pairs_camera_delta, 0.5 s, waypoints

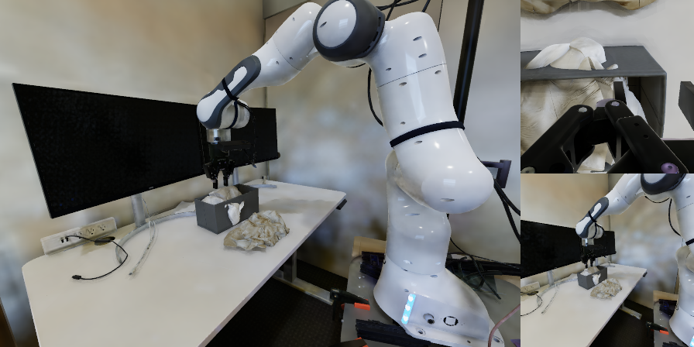R -158 44 803, 0 97 22, -66 17 -73, 46. Camera 430, -3 -97 -22

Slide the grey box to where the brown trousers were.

position x=-84 y=+5 z=+36 rotation rx=-0.2 ry=-4.7 rz=-3.5 grip=-6
